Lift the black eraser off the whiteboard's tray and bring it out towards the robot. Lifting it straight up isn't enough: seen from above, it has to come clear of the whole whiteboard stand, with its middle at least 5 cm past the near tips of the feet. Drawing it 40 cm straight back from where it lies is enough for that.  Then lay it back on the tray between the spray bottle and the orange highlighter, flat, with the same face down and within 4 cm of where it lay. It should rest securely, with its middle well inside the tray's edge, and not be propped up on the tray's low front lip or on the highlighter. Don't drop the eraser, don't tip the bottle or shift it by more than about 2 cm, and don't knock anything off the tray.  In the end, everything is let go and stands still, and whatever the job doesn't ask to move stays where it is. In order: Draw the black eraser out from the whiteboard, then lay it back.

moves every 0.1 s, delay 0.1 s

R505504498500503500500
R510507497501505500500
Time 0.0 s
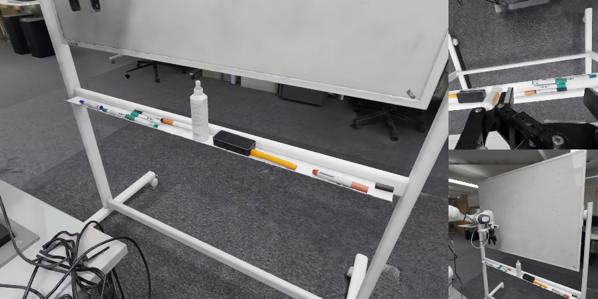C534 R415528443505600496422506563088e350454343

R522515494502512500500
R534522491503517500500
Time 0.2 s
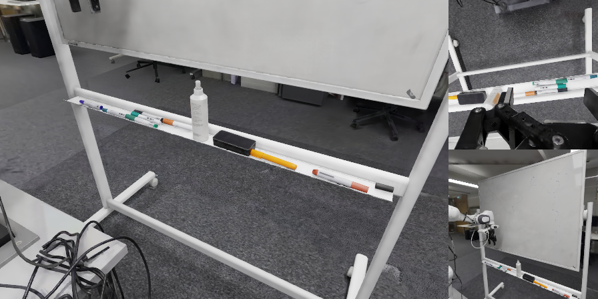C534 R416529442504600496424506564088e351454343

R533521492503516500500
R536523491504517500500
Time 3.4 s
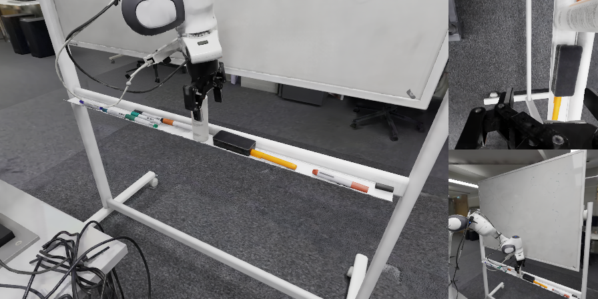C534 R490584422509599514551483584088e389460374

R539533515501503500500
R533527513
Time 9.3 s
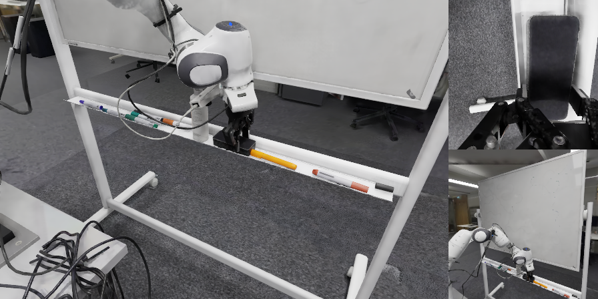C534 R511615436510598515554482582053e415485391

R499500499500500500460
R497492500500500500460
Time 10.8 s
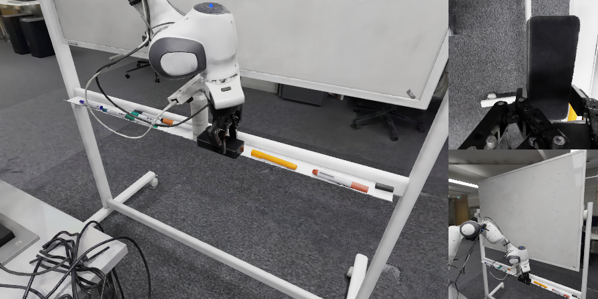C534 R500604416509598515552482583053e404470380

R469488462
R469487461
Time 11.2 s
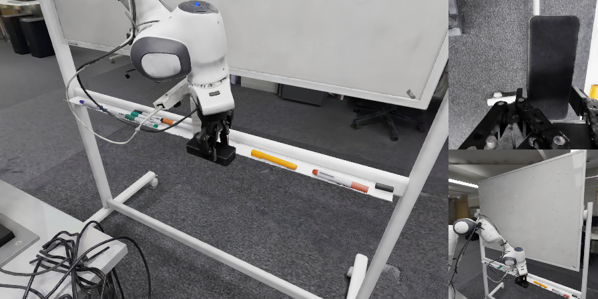C534 R494602404509598515551482584053e399465374

R470488463
R470488462
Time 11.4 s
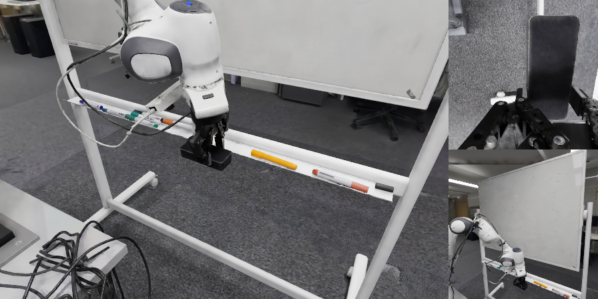C534 R490601397509598515551483584053e397463372

R469488462
R466488458500499499490
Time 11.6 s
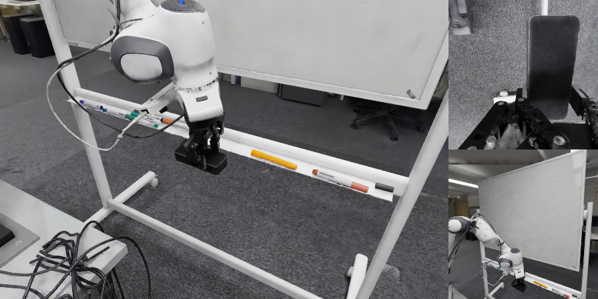C534 R489600394509598515551483584053e395462370

R470489465
R469488464
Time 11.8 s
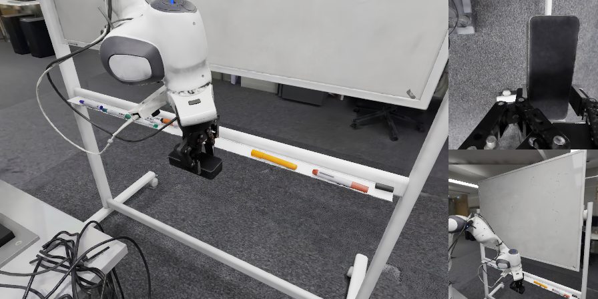C534 R485599387509598515550483585053e392460367

R469487463
R467487458500499500490
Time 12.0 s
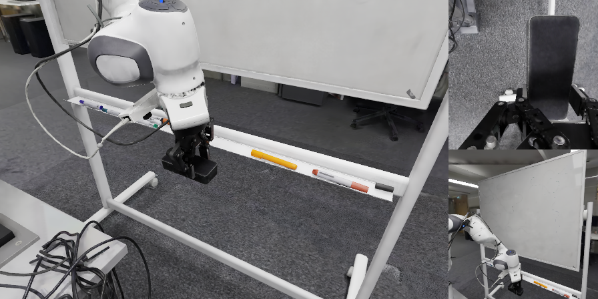C534 R483598383509598515550483585053e390459365

R471488465
R470485464
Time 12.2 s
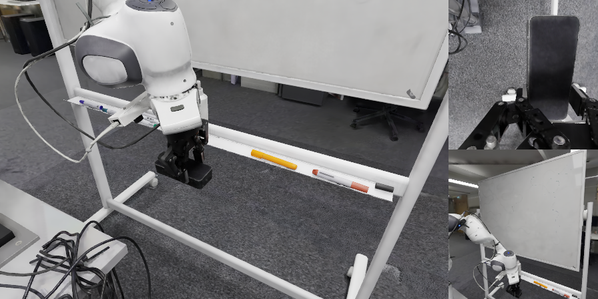C534 R480597378509598515550482585053e387457363

R468482465500498500490
R465479462
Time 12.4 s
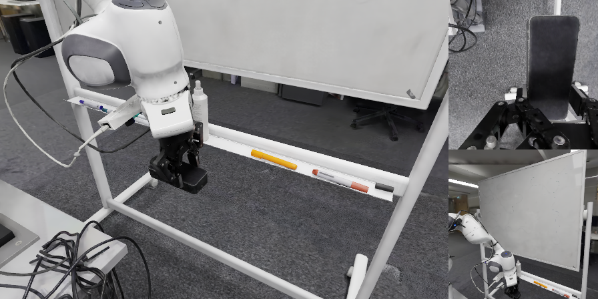C534 R478596373510598515550482585053e384456360

R468481469
R463471464
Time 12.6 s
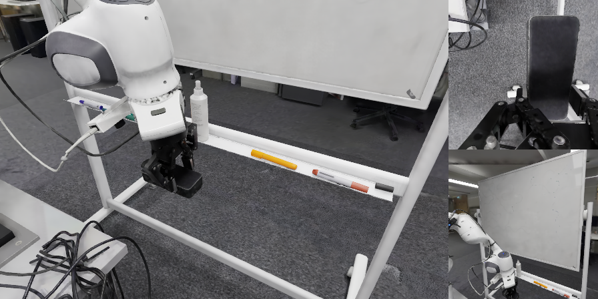C534 R475593366511598514549482585053e379455357

R460462459501498502490
R457453455
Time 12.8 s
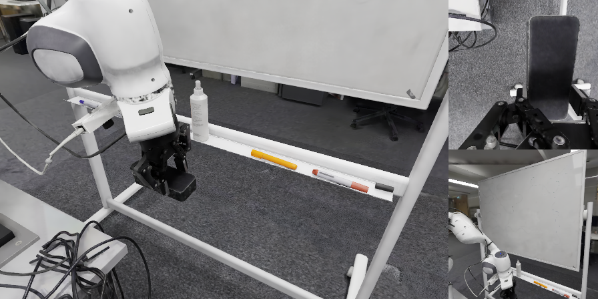C534 R473590362511598514549483586053e375454355

R456446454
R461453466
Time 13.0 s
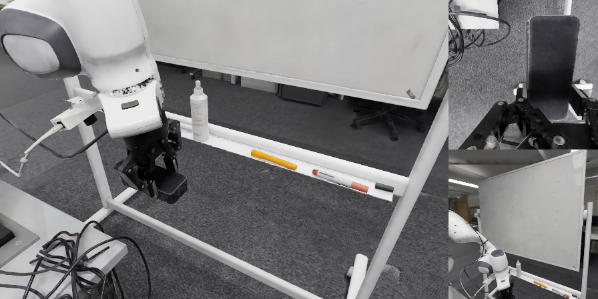C534 R469584354510599514548483586053e367453351

R466463477
R473480490
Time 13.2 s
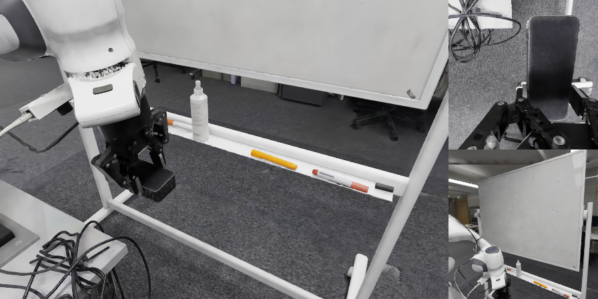C534 R466576348510598515548482586053e357453348

R479493498
R483501501
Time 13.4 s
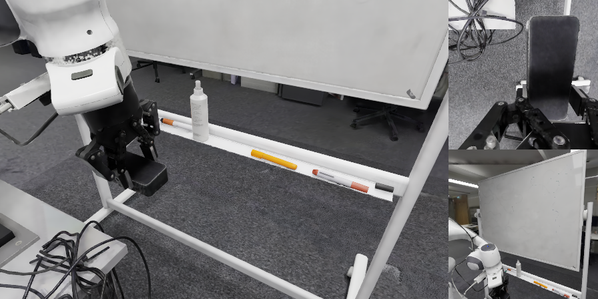C534 R464572346512598516548481586053e352453347

R485504500500500503490
R486504500500500503490
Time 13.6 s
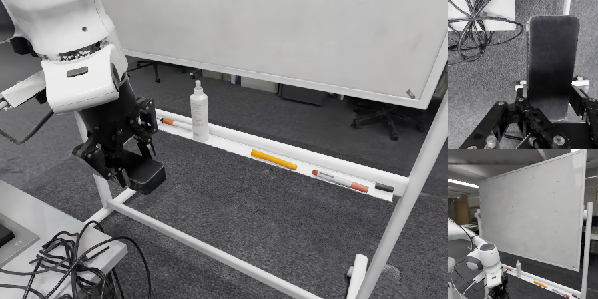C534 R463572347512598516548480586053e351453346

R487504500500500503490
R489502500
